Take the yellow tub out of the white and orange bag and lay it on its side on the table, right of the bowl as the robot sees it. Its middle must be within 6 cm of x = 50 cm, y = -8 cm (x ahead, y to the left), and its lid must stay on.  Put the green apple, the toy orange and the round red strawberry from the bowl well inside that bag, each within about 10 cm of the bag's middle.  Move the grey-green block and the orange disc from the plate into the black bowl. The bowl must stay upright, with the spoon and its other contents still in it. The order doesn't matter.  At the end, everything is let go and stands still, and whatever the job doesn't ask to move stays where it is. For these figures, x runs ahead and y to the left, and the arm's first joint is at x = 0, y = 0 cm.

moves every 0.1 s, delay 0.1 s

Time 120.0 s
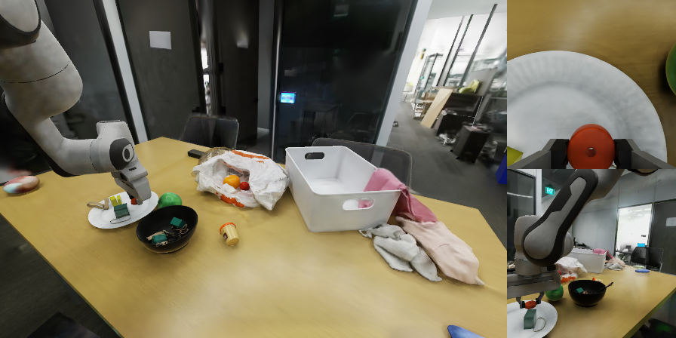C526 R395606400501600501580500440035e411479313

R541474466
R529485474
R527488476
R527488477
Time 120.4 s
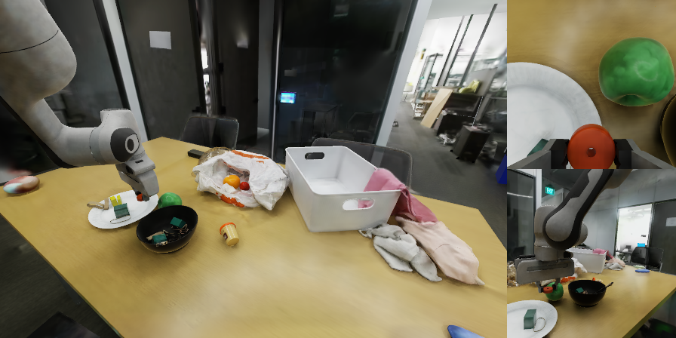C526 R407597392501600500579499439035e416470304

R531485475
R525487481
R526485481502499502500
R528484480503499502500
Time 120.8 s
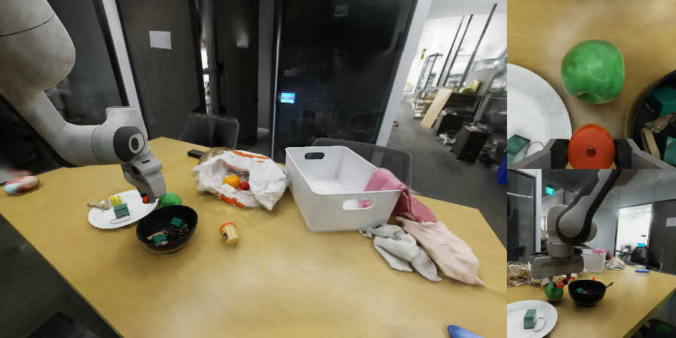C526 R415595385502600498580497440035e419466299

R532483477503500502500
R525486483503500502500
R526485481503500503500
R527484481503500503500
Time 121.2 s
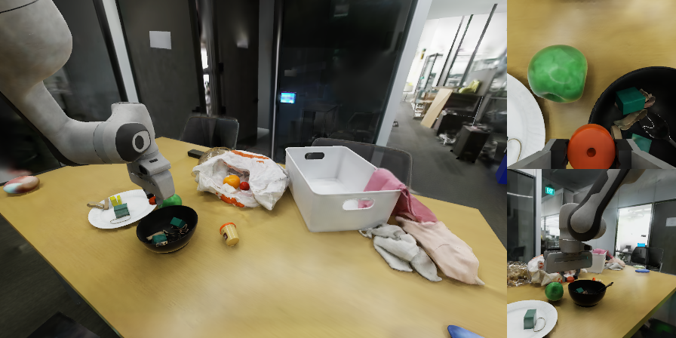C526 R425591378502600499580497440035e421462293

R531483478503500503500
R525486483503500502500
R527491482502500502500
R528496480502500502500
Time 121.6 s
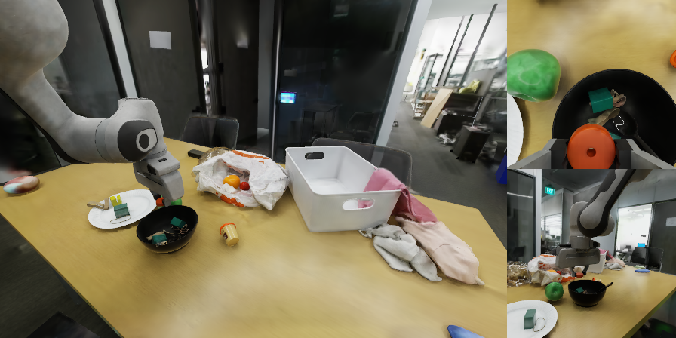C526 R433588372502600499580498440035e423459287

R527499482502500502500
R524513485503500502500
R519524489503500502500
R512526494503500502500
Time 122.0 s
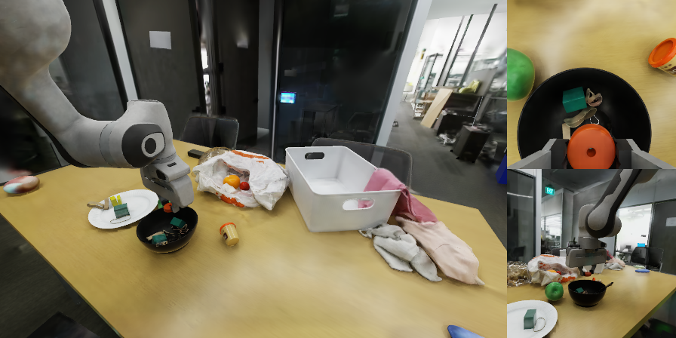C526 R442589366502600498580497440035e425458284

R507531500502500502500
R504533506502500502500
R503528509
R503527510
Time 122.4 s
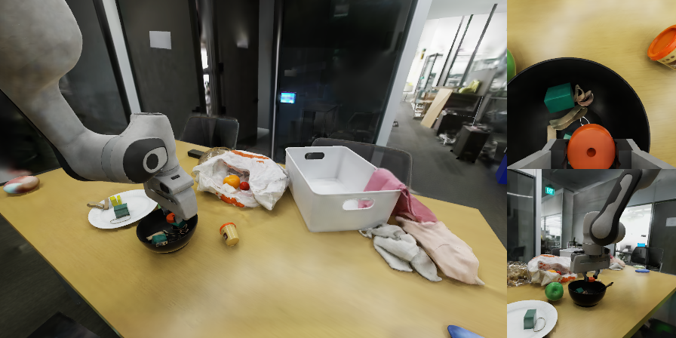C526 R443596362502600499580498440035e426459287

R503524510
R503522511
R503519512
R503518512
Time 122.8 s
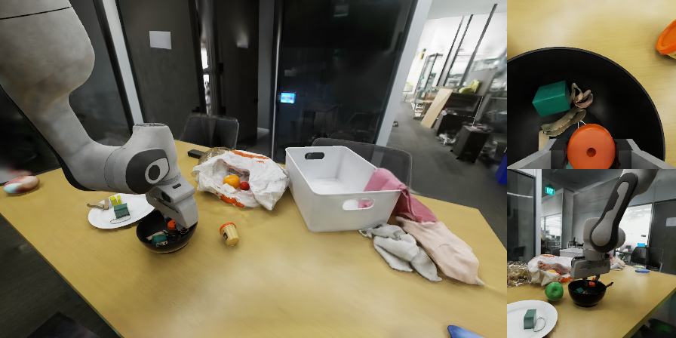C526 R443601362501600499580498440035e427462292

R502517512
R502517511
R502517511
R502515511
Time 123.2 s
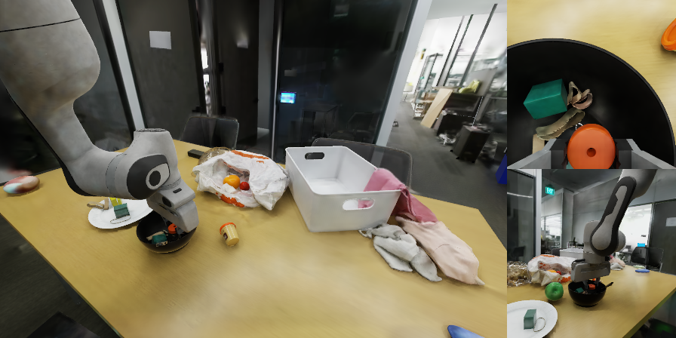C526 R443604361501600499580498440035e427463294

R502512512
R502510512
R502508513
R502507513
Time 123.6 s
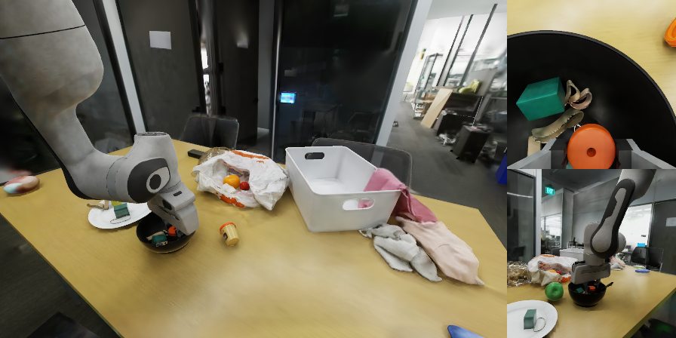C526 R443605361501600499580498440035e428464296

R502507513
R502507511
R502506508
R501504505
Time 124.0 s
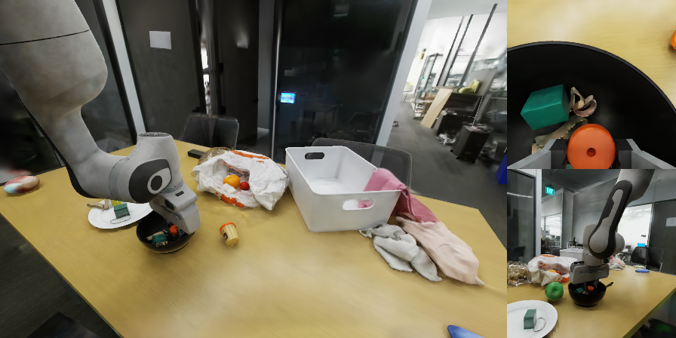C526 R444606363500600500580500440035e428465297

R501502502
hold
R499497499
R499497498
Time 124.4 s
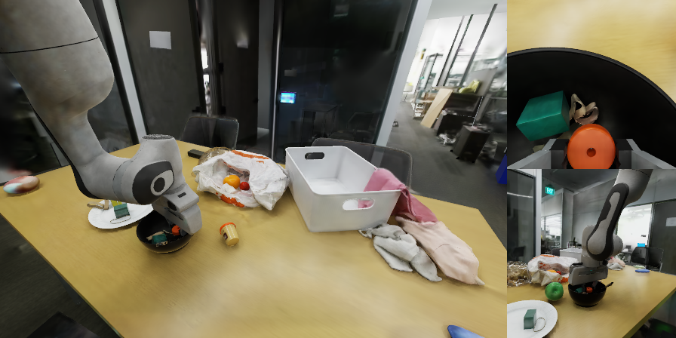C526 R444608365500600500580500440035e429466299

R499497498
R500497498
R500497498
R500497498
R500497498
R500497498
R500497498
R500497498
R500497498
R500498498
R499499497
R499499497
R500500498
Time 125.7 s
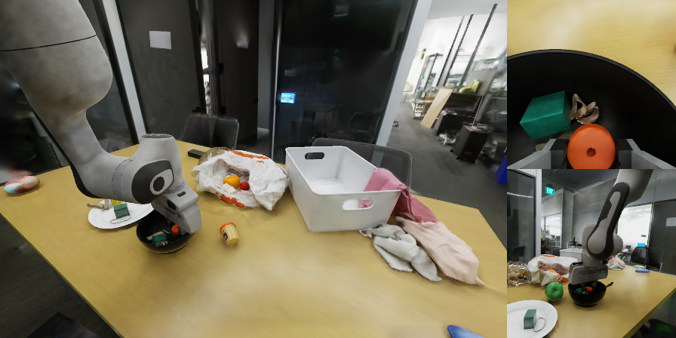C526 R444607364500600501580500440035e429466298

hold
hold
hold
R500500500500500500514
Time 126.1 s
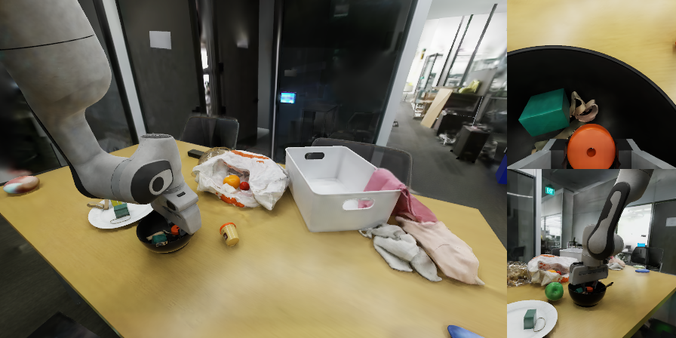C526 R444607364500600501580500440035e429465298

R500500500500500500513
R500500500500500500509
hold
hold
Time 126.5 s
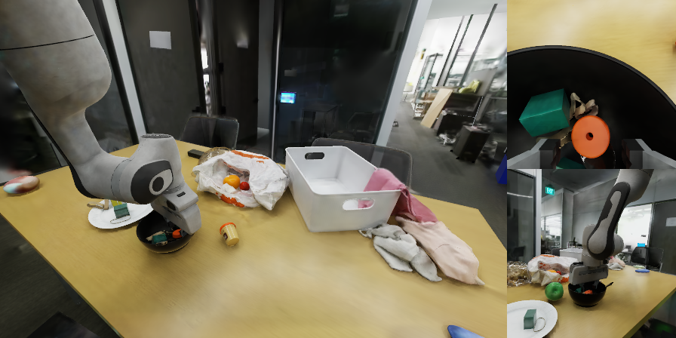C526 R444607364500600501580500440048e429465298

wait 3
R500490498
R499480496
R497466496500502500500
R496455496499504500500
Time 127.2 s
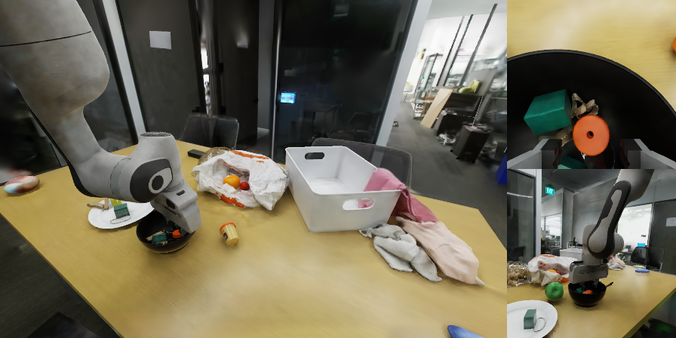C526 R444605364500600501580501440047e428464296

R485454502499507500500
R474458508499510500500
R462474513499511500500
R455489517499510499500
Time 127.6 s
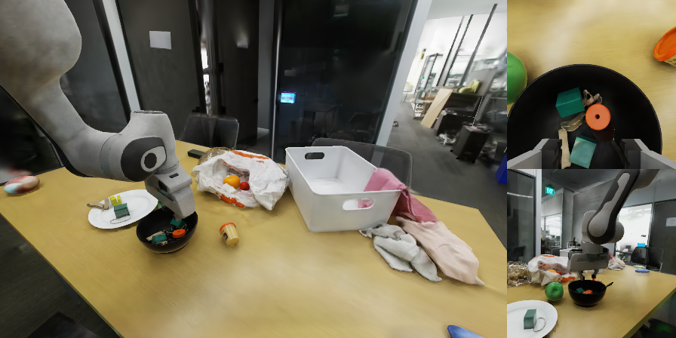C526 R440592366499600502576502435047e425459287

R456500519498509499500
R456506522498509499500
R458508525498509499500
R460510528497509499500
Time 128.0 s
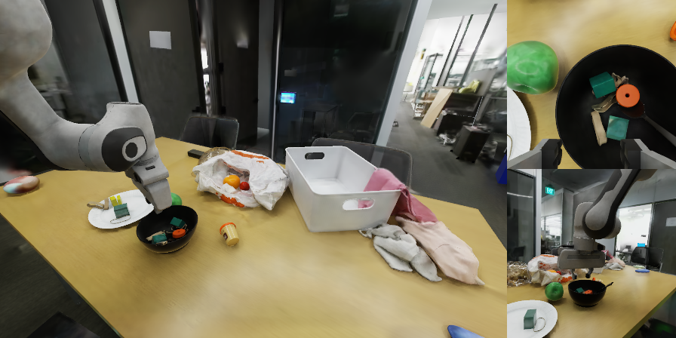C526 R427589369499600503570503429047e422458285

R459513530497509499500
R458515531497509498500
R459516531497509498500
R458516531497508498500
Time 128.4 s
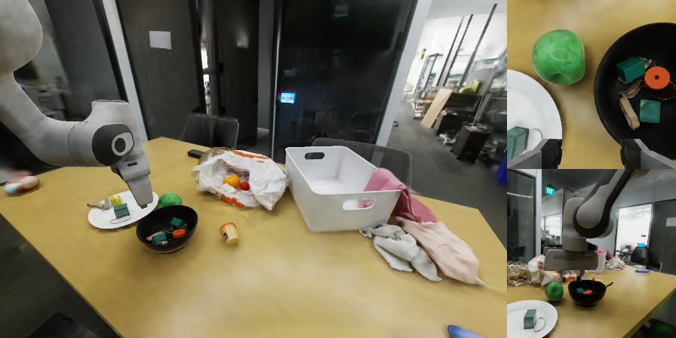C526 R414589375498600503564503423047e418460289

R458516532497508498500
R459515531497508498500
R460515531498508497500
R463515529498508497500
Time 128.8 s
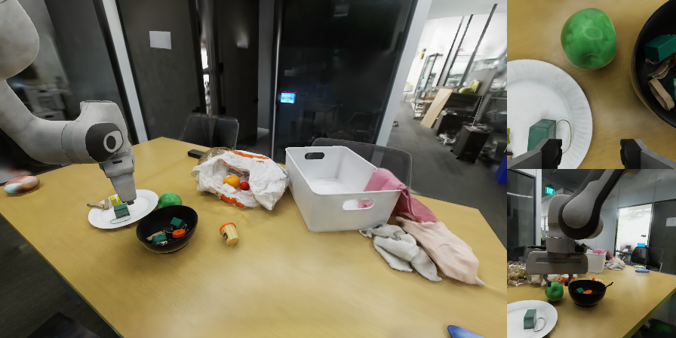C526 R401590381498600503557503418047e415462294

R468515526498507497500
R473515523498506497500
R480514520498504497500
R484513518498503497500
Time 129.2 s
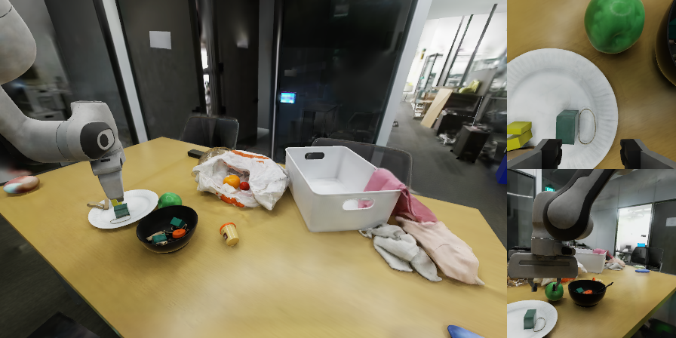C526 R392591387498600503552503415047e411465298

R487512516498503497500
R488512514498503497500
R488512513498503497500
R488512512498503497500
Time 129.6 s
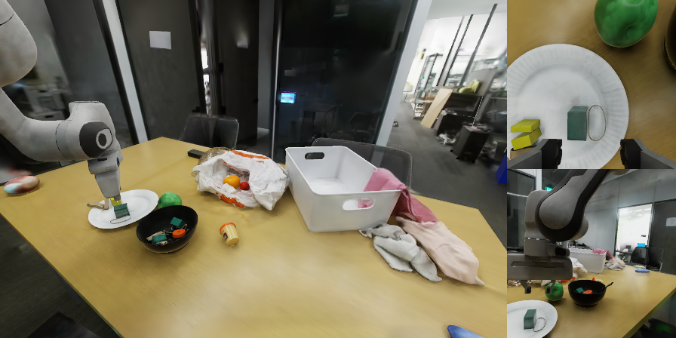C526 R388592389498600502550503413047e410467300

R488512512498503497500
R488512513498502497500
R491512511498502497500
R493512510498501497500
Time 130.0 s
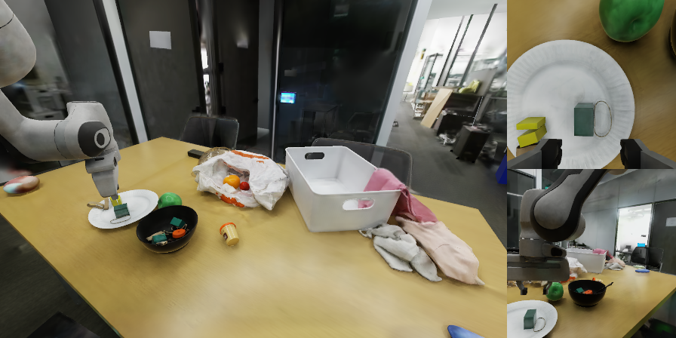C526 R386592390498600502549503413047e409467301

R496511509498501497500
R497511508498501497500
R497511508498501497500
R497511508499501497500
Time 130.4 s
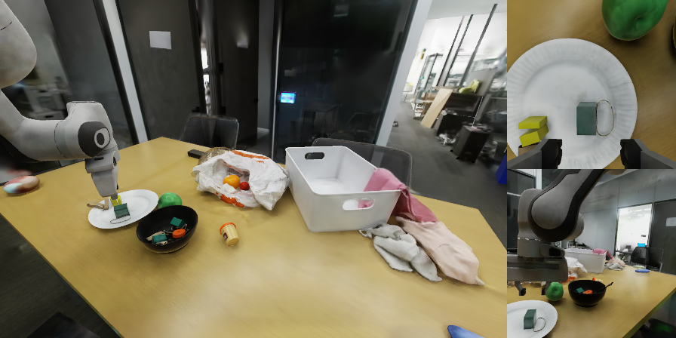C526 R385592391498600502548503412047e409468302

R497510507499501497500
R497508505
R498504503
hold
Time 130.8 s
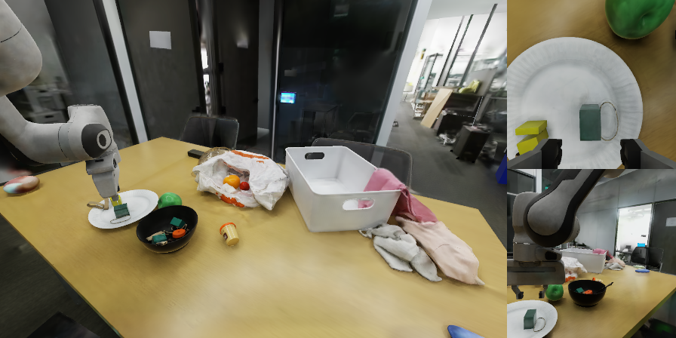C526 R384595392500600501548500412047e408470304

R501497500
R502496499
R502497498
R502497497
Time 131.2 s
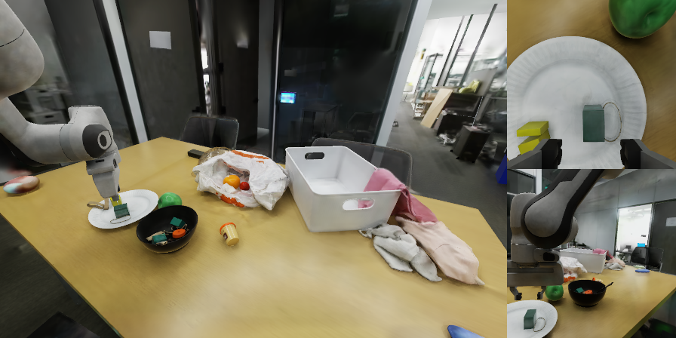C526 R384595393501600500547500412047e407471305

R502497497
R502497497
R502497497
R501497497
R501497497
R500498497
R500498497
R500499497
R500500498
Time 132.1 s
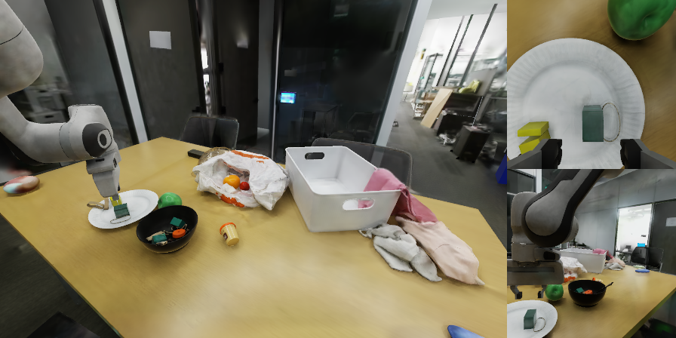C526 R384595393501600501547500412047e408470304

hold
hold
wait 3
R499510503500499500508
R498520505500499500508
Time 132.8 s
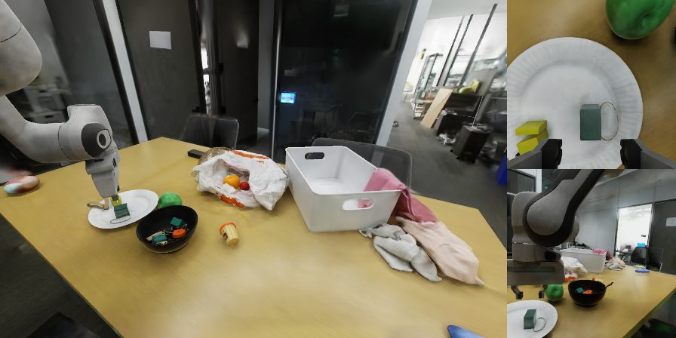C526 R384595392501600500548500412048e408470304

R498527506500499500506
R497533508
R497536509
R497535510
